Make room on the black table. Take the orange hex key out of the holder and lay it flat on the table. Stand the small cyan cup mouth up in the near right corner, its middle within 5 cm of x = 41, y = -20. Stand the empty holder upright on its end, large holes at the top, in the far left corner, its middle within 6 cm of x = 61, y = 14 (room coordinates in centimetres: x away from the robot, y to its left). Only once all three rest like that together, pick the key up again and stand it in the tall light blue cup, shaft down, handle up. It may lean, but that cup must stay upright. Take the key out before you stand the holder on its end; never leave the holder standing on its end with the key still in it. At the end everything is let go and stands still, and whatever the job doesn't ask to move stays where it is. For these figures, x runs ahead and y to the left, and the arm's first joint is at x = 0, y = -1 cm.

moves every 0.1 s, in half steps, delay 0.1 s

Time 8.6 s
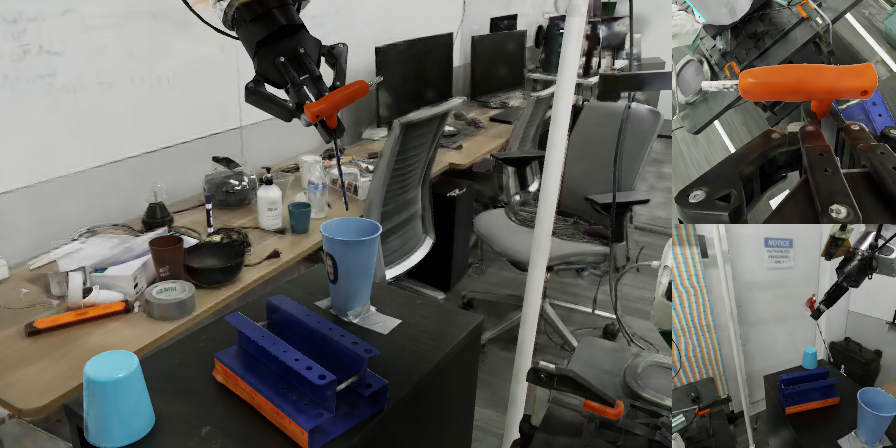C521 R500540418550572452415532459011e554455385

R471520609572532502490
R465548608571534507490
R464570605569534510490
R461600597567534515490
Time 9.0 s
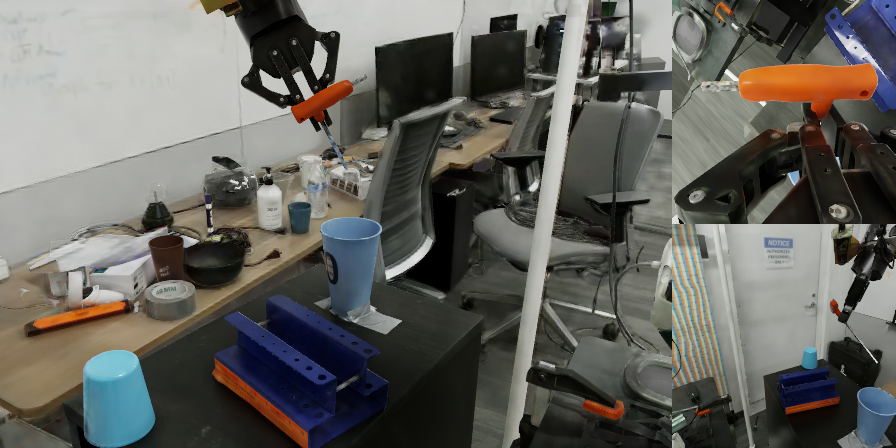C521 R495543437544586476410543492011e556454383

R460622592564534521490
R457642579556532523490
R456654569550528525490
R454664557543526525490
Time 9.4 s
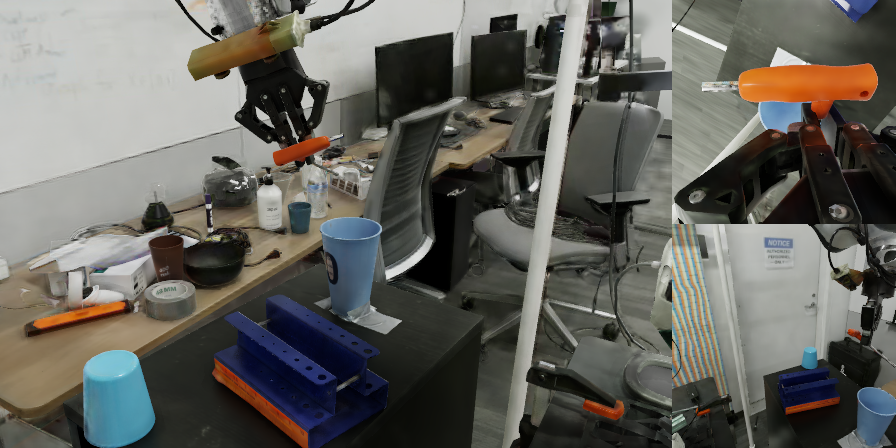C521 R489560452533594498408533521011e554454382

R453670550538522527490
R453672541531520526490
R455672537529518527490
R458666532523516524490
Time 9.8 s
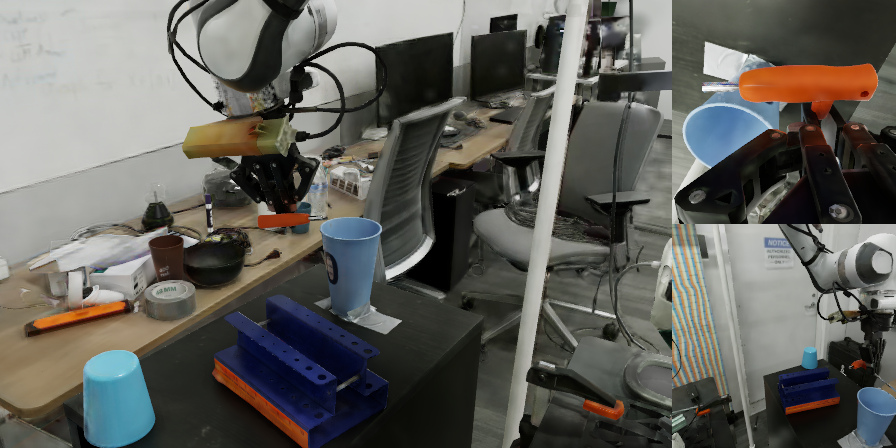C521 R482585459521597512408515537011e548460385

R460662528520514522490
R470638522515508515490
R477616517510506510490
R483580516508502506490
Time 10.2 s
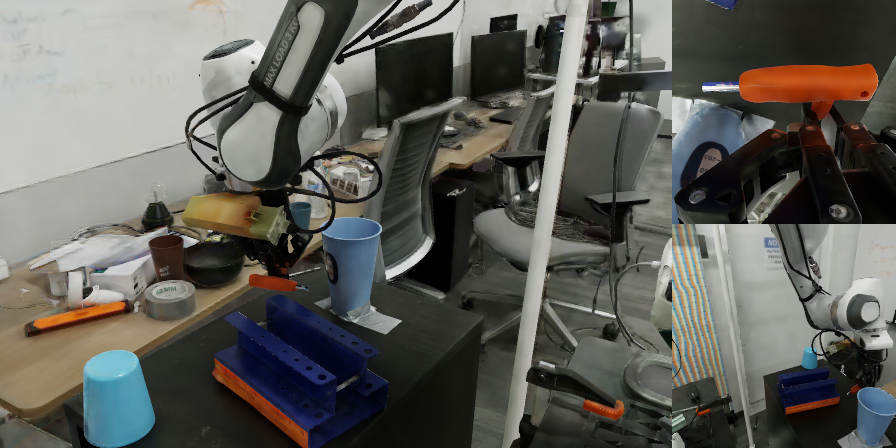C521 R479608461513597519410504544011e539469388

R483554516507500504490
R483530516505500503490
R483516514
R486510513
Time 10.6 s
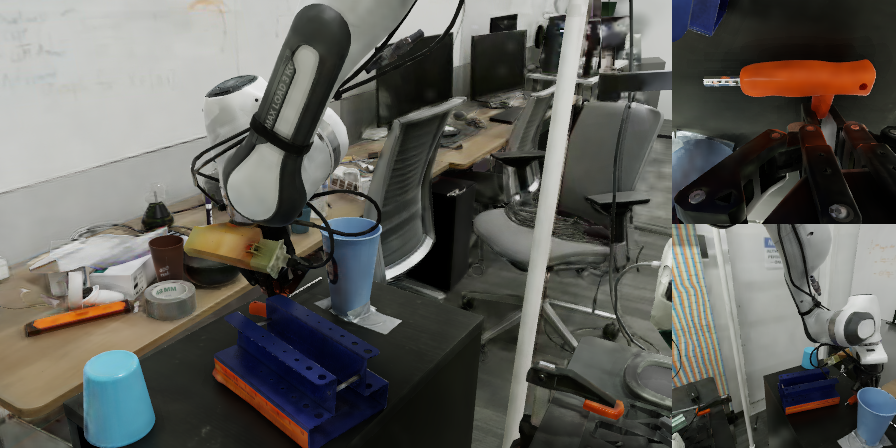C521 R478616461512597520411502545011e536475390

R486508513
R487508511504498502521
R488510509504500502520
R493508505501500503520
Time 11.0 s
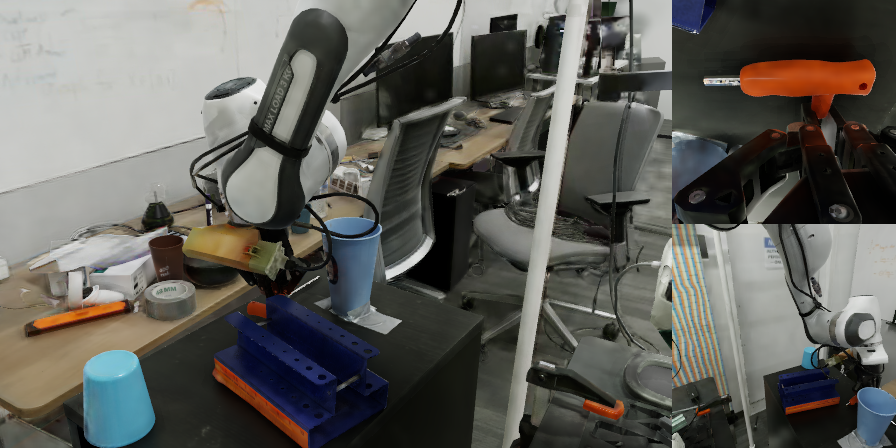C521 R477617462512597521411501545015e535476390

R496506503501500503512
hold
hold
hold
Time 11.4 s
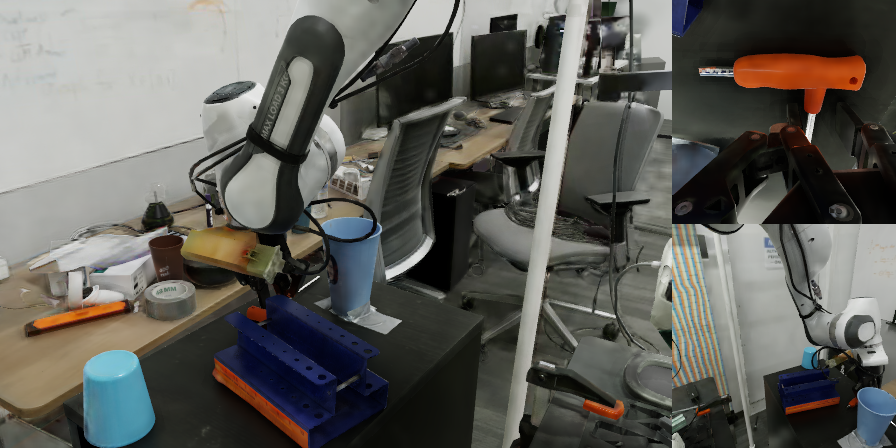C521 R476618463511597522411500545031e534477390

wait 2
R498476492
R496450486
R480418462497482501507
R467390439495468502507
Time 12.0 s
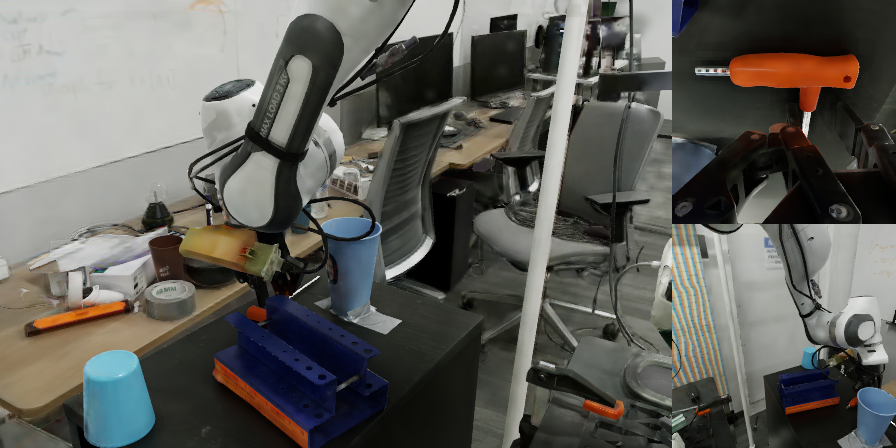C521 R475616463510597523410498544033e535476389

R461390411492446502515
R462400393491434504509
R468416383492424502517
R468428383495420504510
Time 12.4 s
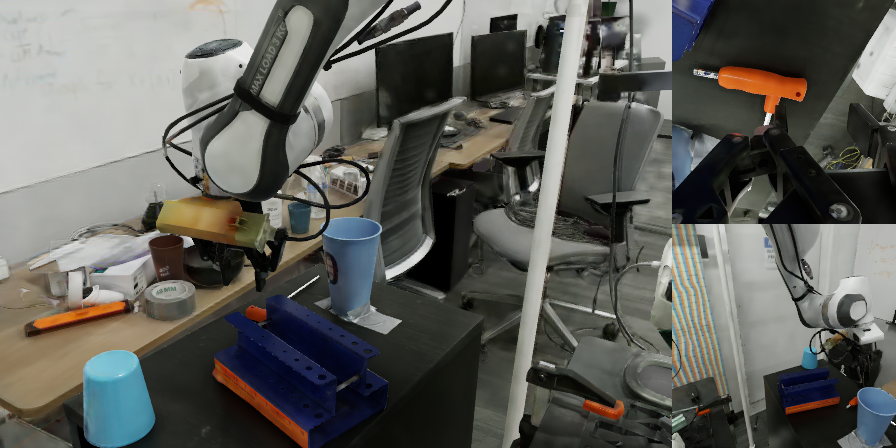C521 R466605455502597523404496526049e538469385

R470440386501418507518
R470446391501416510510
R475452394504416509519
R479454396508416511510
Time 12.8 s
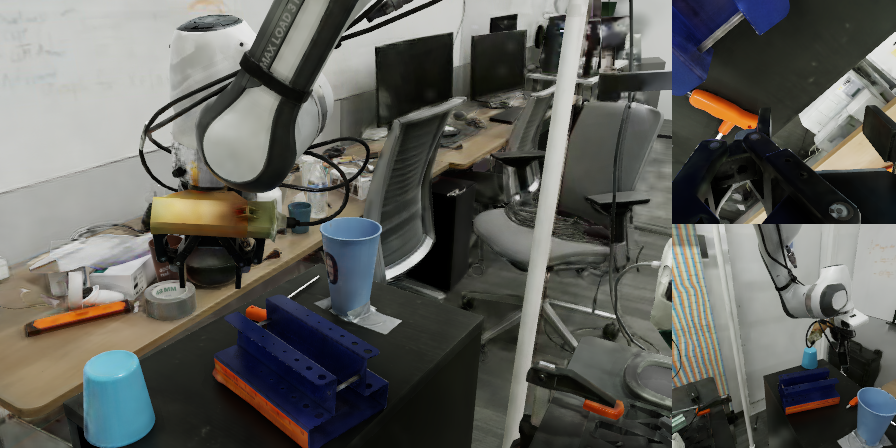C521 R457596437488597520402492482069e544461381

R482460397510418510519
R486464395515418510509
R489472394517418511509
R491476395518418512500
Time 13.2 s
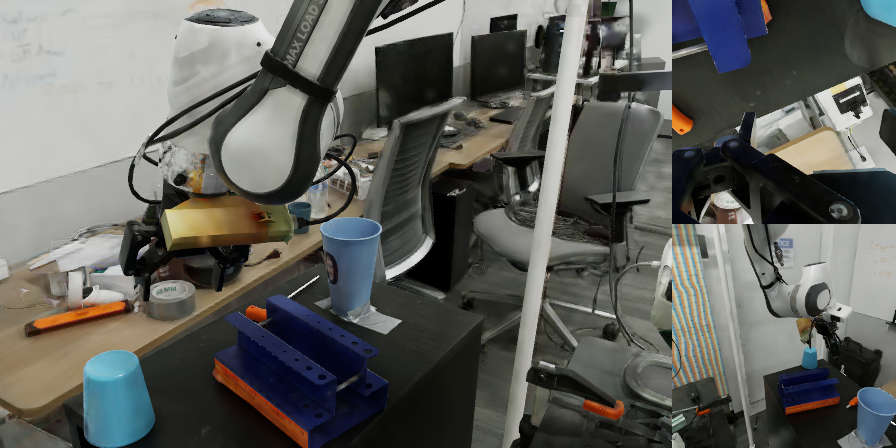C521 R450593422475595517417488445088e547458379

R495484395521420511500
R498490399523420512500
R501496405526424511500
R503500411526430511500
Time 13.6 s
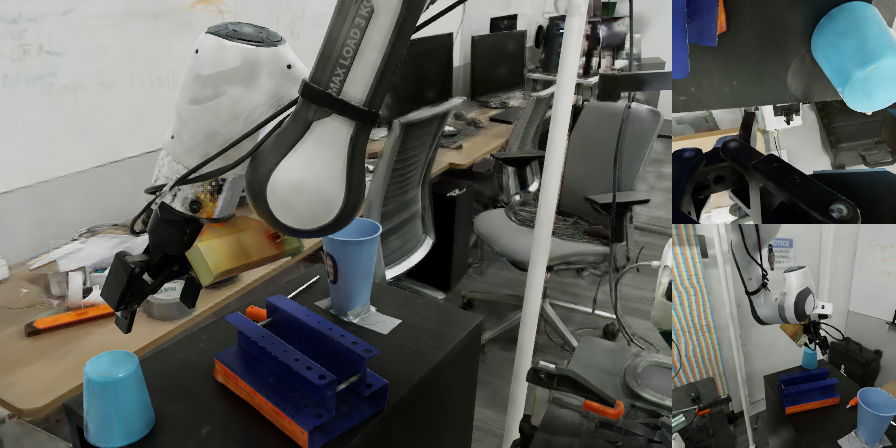C521 R447593406462591514446490417088e547457377

R506502430523444508500
R504506446520456506500
R505504469512472504500
R506502485508482502500
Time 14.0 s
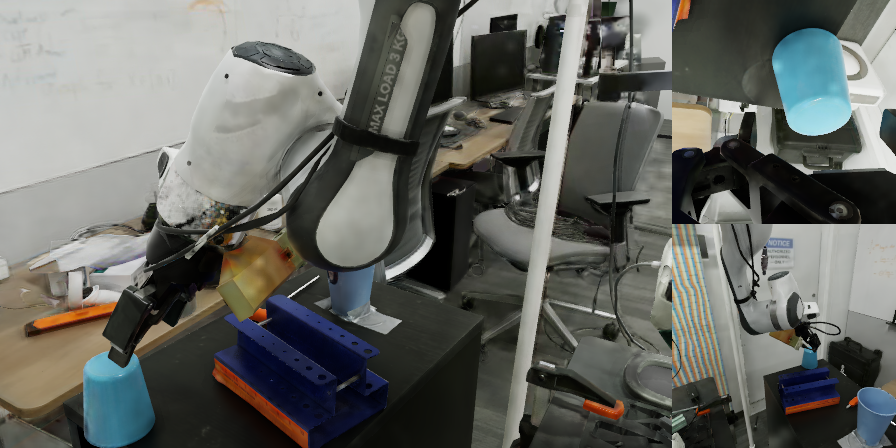C521 R447593395454588512469497405088e545457371

R506498497504490500500
R506496501504492500500
R504496500503492499500
R505496498503494499500
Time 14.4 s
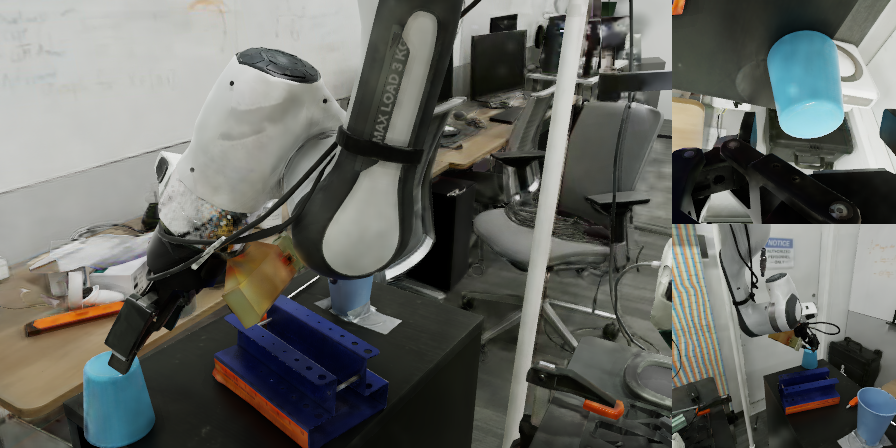C521 R447594395453588512473498404088e544458370

R505496498
R504496500
R504496500
R503496499
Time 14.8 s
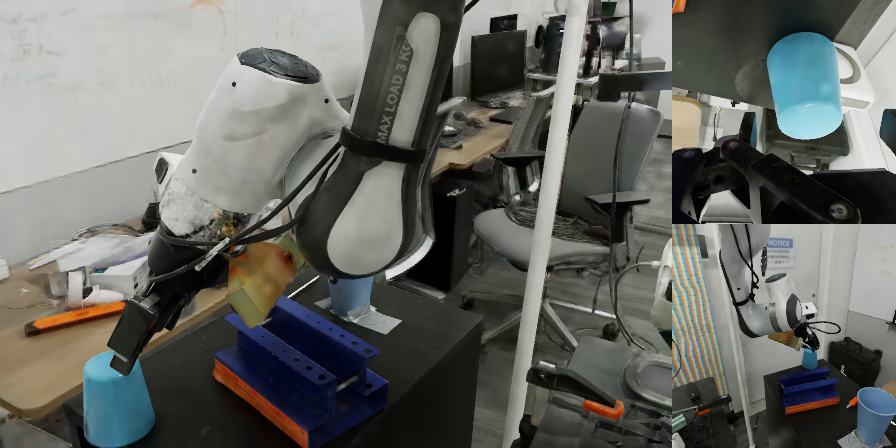C521 R447594394453588512475500403088e544458370

R503496499
R503496499
R503496499
R503496499
R503496499
hold
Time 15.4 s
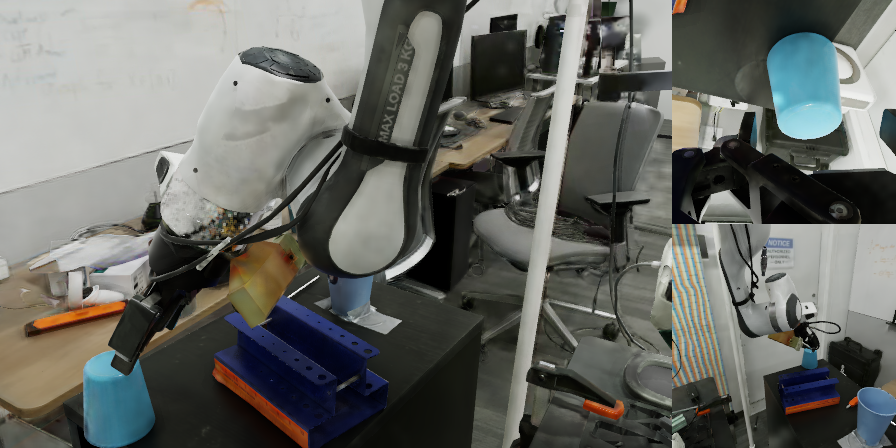C521 R447594394453588512475500403088e544458370

hold
hold
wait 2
R478522502502500508500
R459544505504498514500
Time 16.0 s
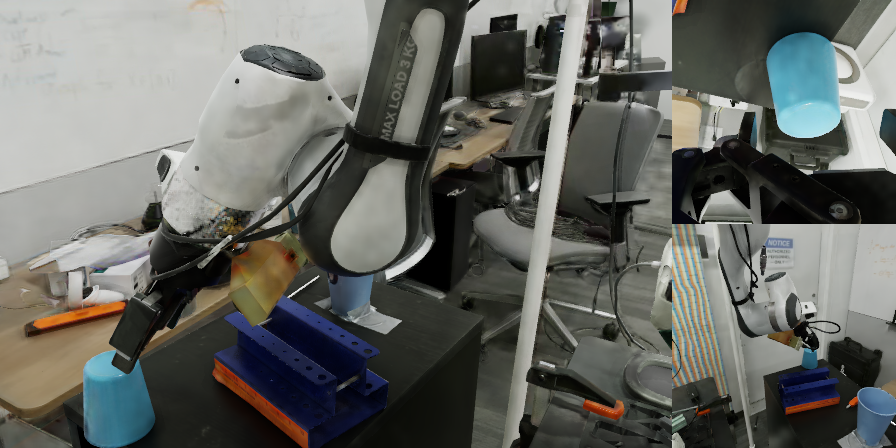C521 R447593394453587512475500403088e544458369

R439574508505498516500
R425604509504500514500
R425602512504500509500
R431588515503500506500
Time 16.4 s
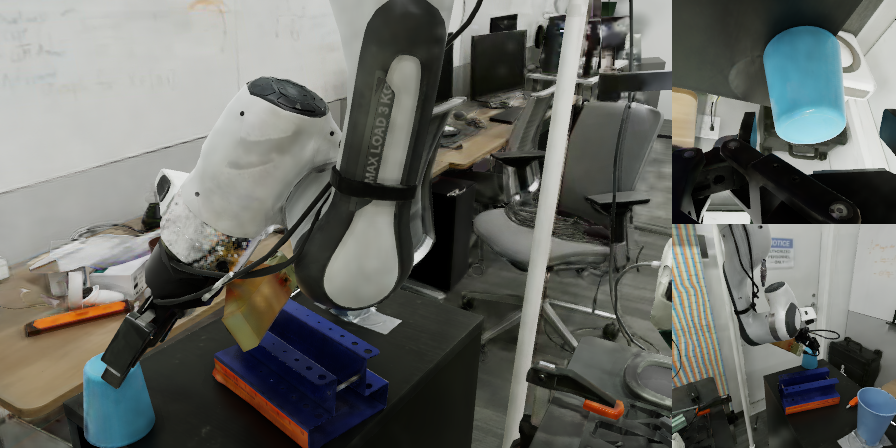C521 R443600395448584512475499403088e537464366

R445560514
R459536512
R469520506
R477514506
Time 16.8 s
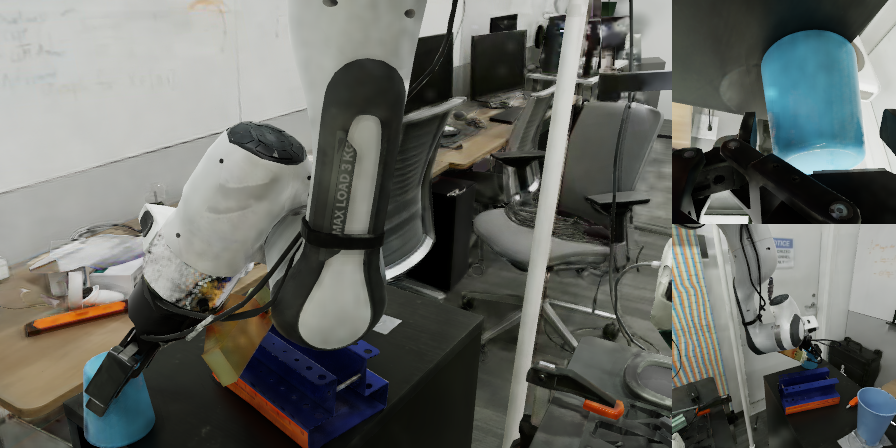C521 R438607396447584513476500403088e530472366

R482514504501500503460
R482516504501502503460
R485518503499500502460
R488516501499500502460e489516508
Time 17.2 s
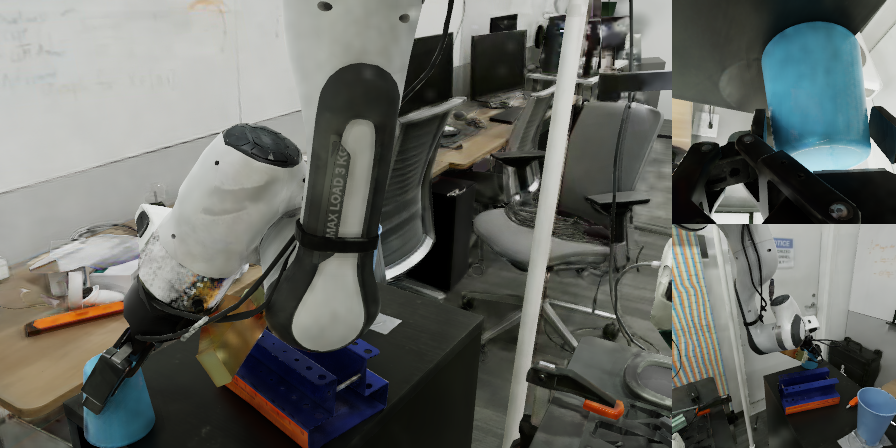C521 R436608396446583514476500403070e529473366

R492512498499500502460
R497512496500500500460
R500490496498498499460
R503470495
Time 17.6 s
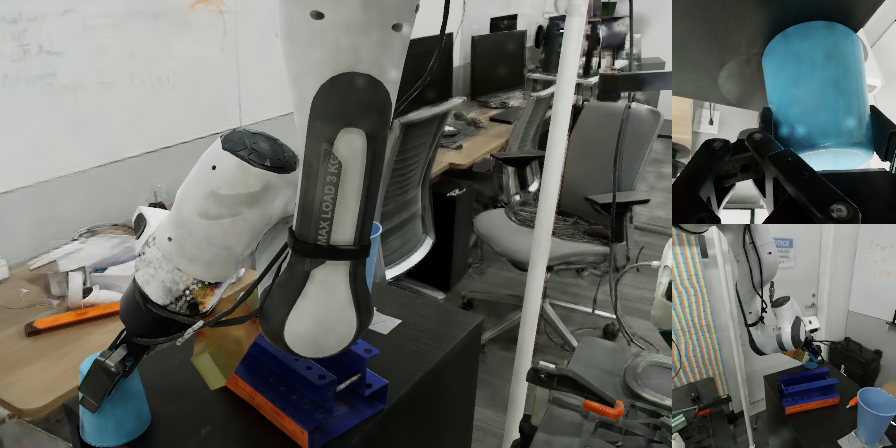C521 R435608397445582514475500403066e528474366

R505446496
R506422497
R508426498
R517442498
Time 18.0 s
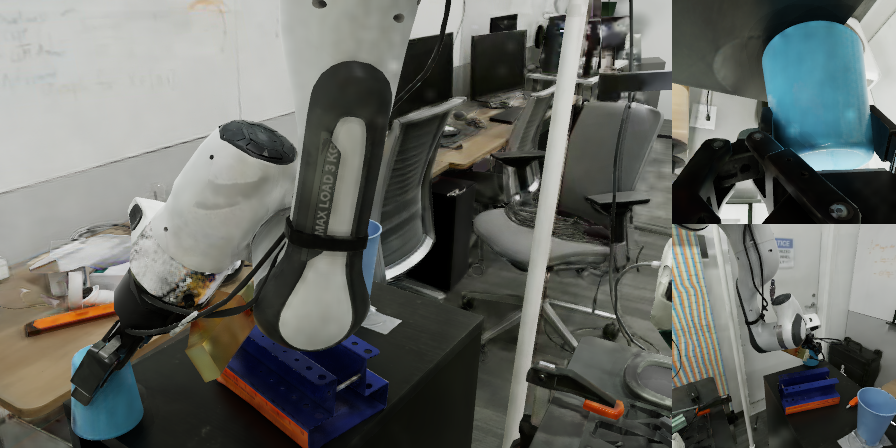C521 R433604397443581513476499403066e529473367

R522462496499500493490
R526478494499500493490
R526486494499500493490
R524486493499500493490
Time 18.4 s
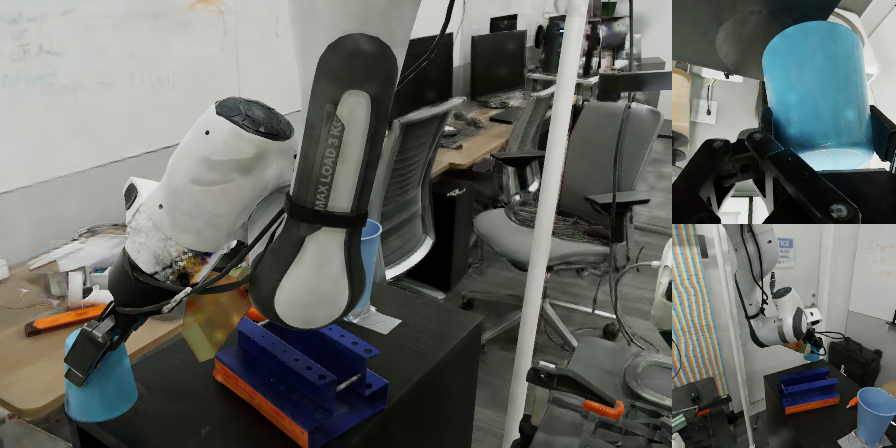C521 R432600397443581513476499403066e532469368

R521484495501500494490
R513482498
R507486499
R503494499
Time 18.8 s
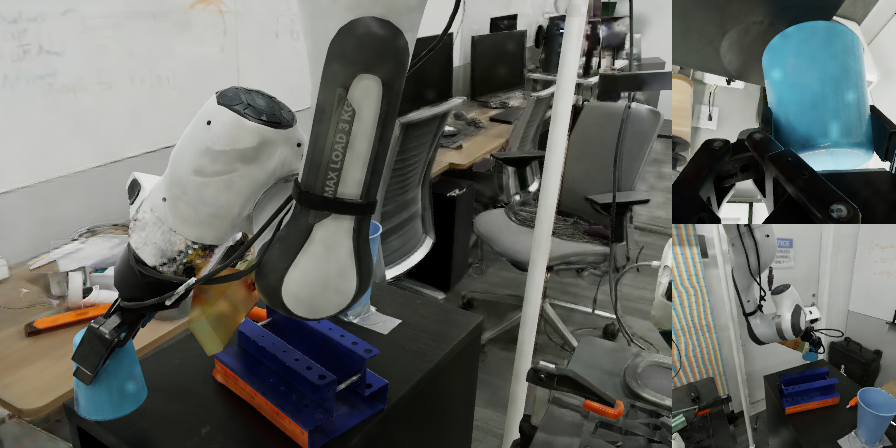C521 R435598396446583513476500403066e534467368

hold
R498506499
R496506500
R494506499
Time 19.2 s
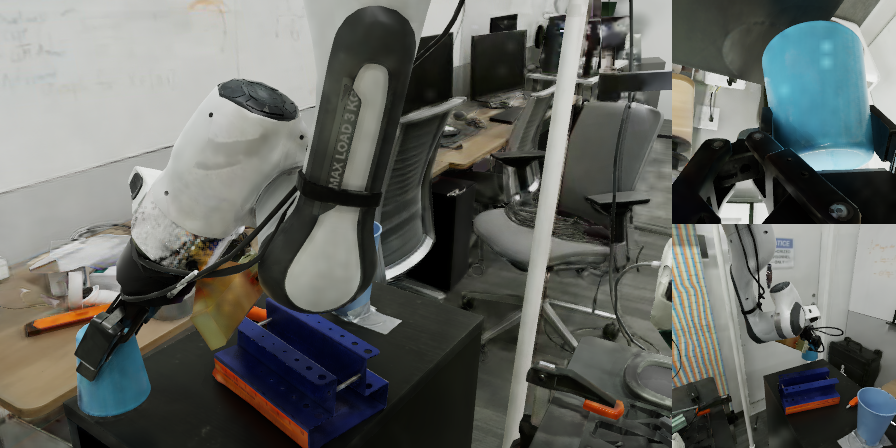C521 R436597396446583514476500403066e535466368

R493506501
R493506501
R493506501
R495504502
R494504503
R494502503
R493500505
R494500503
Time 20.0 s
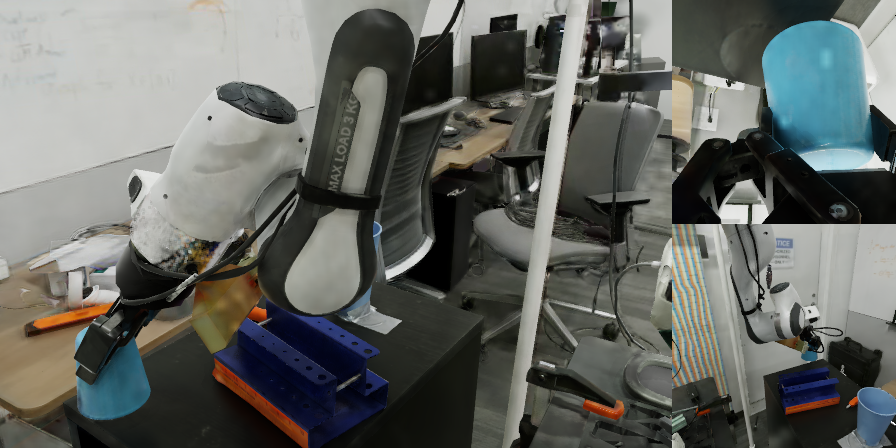C521 R436598396446583513476500403066e535466367

R496500503
hold
hold
hold
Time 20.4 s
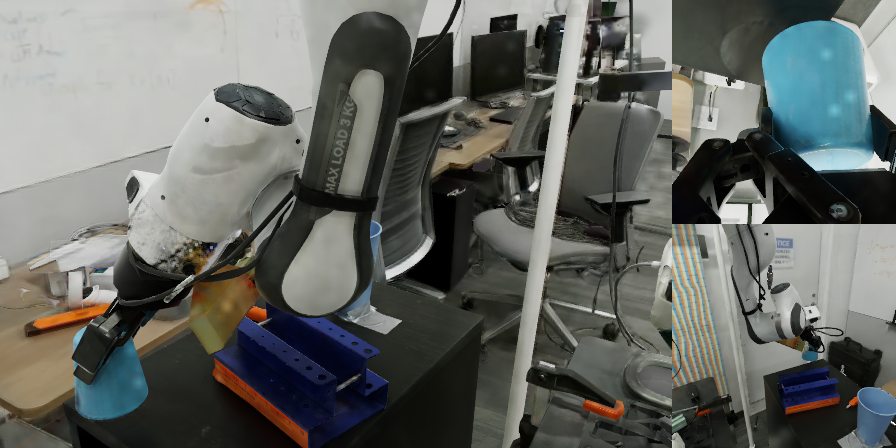C521 R435598396446583514476501403066e535466367

hold
hold
R497494501504496493490
R495490502508492486490
